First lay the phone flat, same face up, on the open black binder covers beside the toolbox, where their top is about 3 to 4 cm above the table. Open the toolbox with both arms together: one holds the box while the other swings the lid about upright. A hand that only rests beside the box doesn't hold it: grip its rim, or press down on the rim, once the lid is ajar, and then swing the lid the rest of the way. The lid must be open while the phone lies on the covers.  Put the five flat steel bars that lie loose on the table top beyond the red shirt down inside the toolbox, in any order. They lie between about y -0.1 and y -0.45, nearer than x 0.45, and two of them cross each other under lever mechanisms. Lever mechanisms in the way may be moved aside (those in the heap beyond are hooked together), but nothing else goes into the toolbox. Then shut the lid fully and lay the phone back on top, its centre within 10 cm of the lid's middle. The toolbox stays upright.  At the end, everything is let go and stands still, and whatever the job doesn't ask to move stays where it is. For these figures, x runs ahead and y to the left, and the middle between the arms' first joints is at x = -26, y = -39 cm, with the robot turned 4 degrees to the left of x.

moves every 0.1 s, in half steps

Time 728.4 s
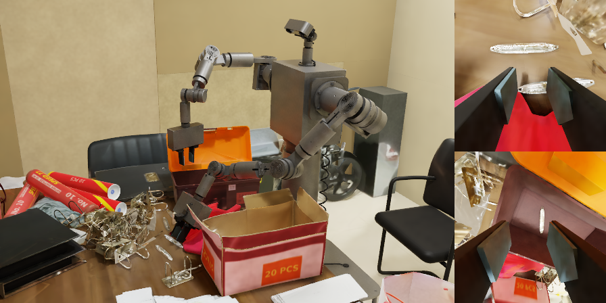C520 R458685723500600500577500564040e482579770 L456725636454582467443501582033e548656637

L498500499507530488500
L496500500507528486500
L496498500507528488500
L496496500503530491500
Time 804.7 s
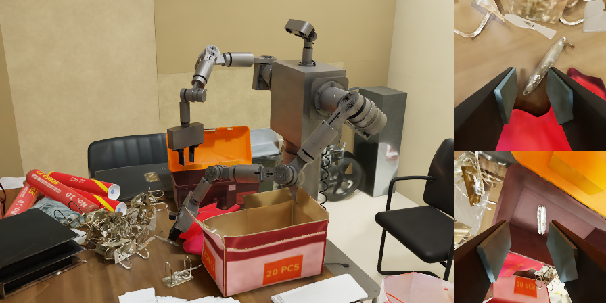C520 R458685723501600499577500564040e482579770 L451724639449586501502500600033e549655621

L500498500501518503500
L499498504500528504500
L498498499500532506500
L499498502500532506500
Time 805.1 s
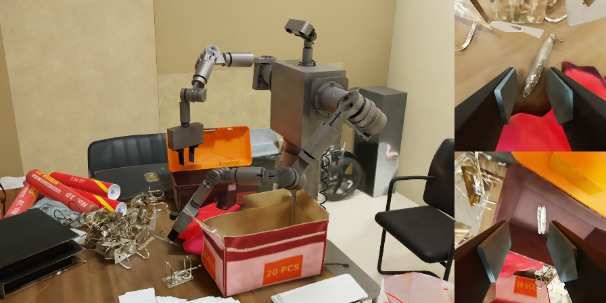C520 R458685723501600499577500564040e482579770 L451724640448584513523500597033e550655616

L501498503500532504500
L499498502502532505500
L497496501502532505500e497490490
L500496500502532505500e493486495
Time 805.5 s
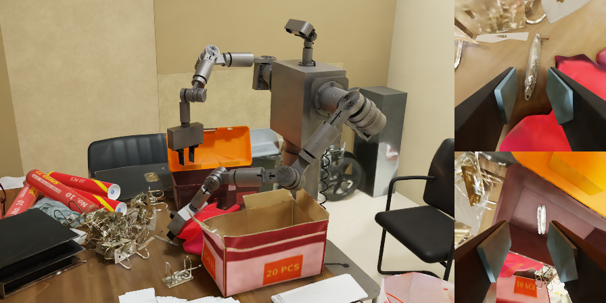C520 R458685723501600499577500564040e482579770 L451724642450582528548500588033e550653612

L499496504503516503500
hold
hold
hold
L494512498501494503500e501504503
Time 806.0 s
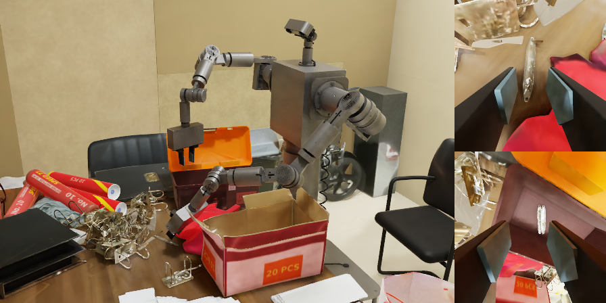C520 R458685723501600499577500564040e482579770 L451723642449581530551500586033e549652612

L486534497504486508500e505512510
L488538498504486508500e505512510
L497522501503494503500e502506505
L501506503
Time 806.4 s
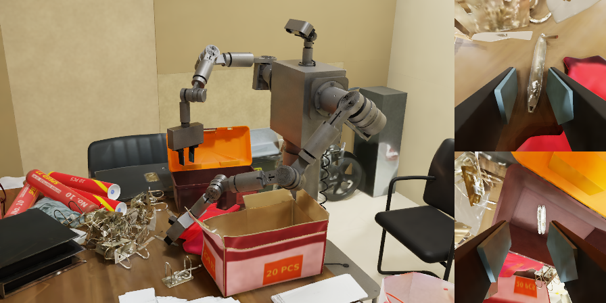C520 R458685723501600499577500564040e482579770 L449729641444578528544500590033e550653613

hold
hold
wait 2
L504502501
L503502503
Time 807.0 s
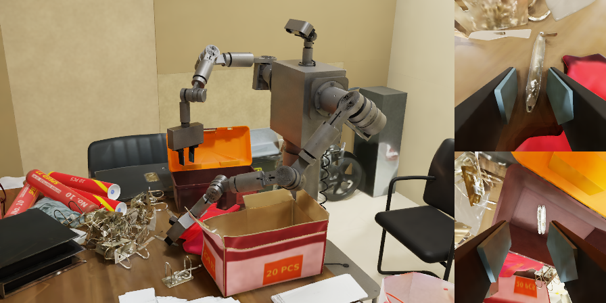C520 R458685723501600499577500564040e482579770 L449729641444578528544500590033e550653613

L501502503
L500502500
L501504498e505508508
Le505510510
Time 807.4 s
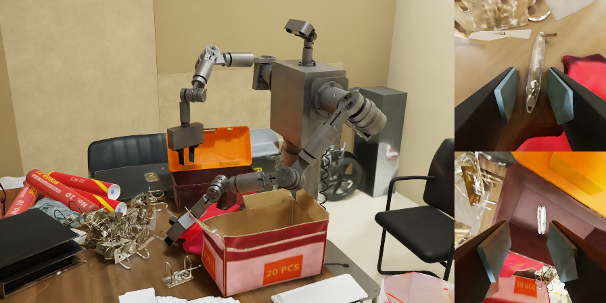C520 R458685723501600499577500564040e482579770 L449729641444578528544500590033e550654614

L501504503
hold
L500502500500500500467
L500500500500500500467
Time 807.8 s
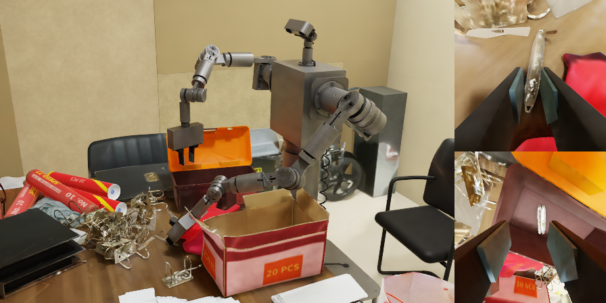C520 R458685723501600499577500564040e482579770 L449730642444578528544500590016e551655614

L499500502500500500482
L500500500500498500487
L500500500500500500487
L500502500500500500487
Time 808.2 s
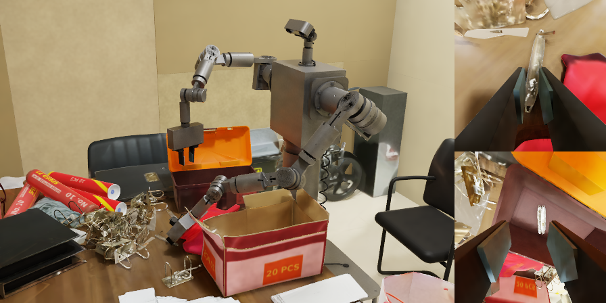C520 R458685723501600499577500564040e482579770 L449730642444578528544500590014e551655615

hold
hold
hold
hold
L505496493497500497490
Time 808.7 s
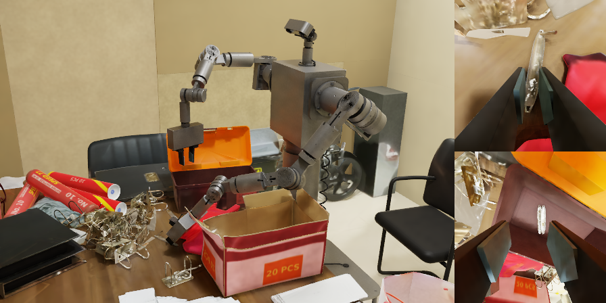C520 R458685723501600499577500564040e482579770 L449730642444578527544500590014e551655614

L509492486496500494490
L510492485496500494490
L507492486
L507494488497500497490
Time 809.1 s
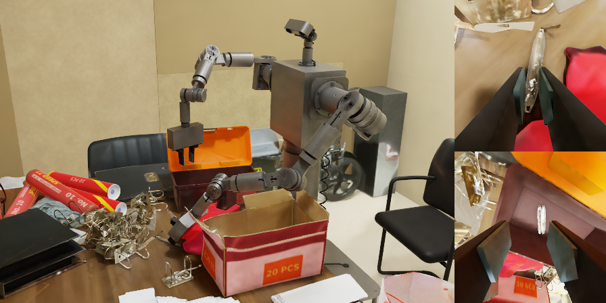C520 R458685723501600499577500564040e482579770 L452729639447581525544500590014e551655612

L505498491
L501486498
L500474500
L498472499
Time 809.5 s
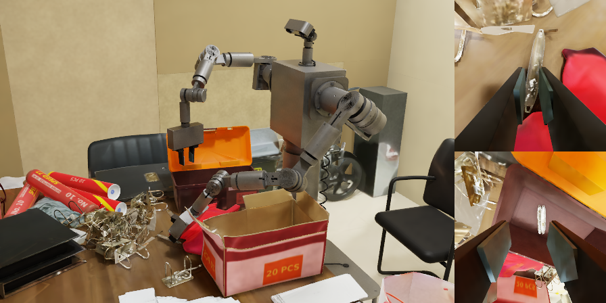C520 R458685723501600499577500564040e482579770 L452726638448582525544500590014e552654610

L499472497
L501478498
L500490500
hold
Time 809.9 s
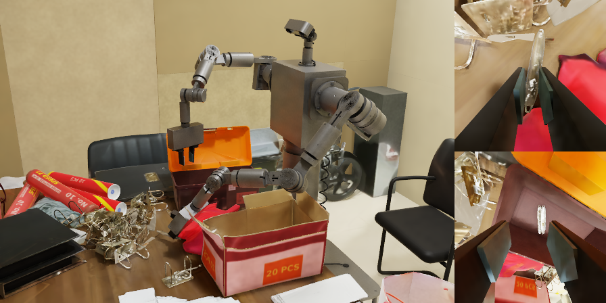C520 R458685723501600499577500564040e482579770 L452722638448582525544500590014e552654609

hold
hold
L496488505e496496499
L490456520501502503490e493486491
L490420539502504507490e491476479
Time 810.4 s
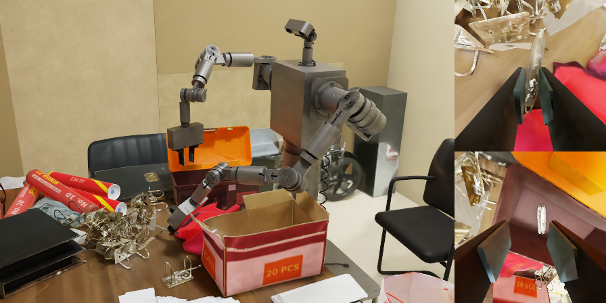C520 R458685723501600499577500564040e482579770 L451715641447581526544500590014e551651607

L496398556502504507490e488468474
L514388567502506505490e485460471
L530396569501506503490e488456470
L548410565500508500490e488456470
